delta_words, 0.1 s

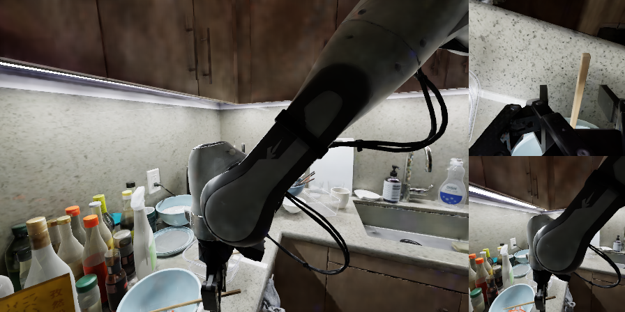R -45 384 354, 2 100 -1, -13 -1 -99, 57. Camera 478, 0 18 98, 100 3 0

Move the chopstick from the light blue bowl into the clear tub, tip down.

R right 2 up 3 tipaway 0 open 1
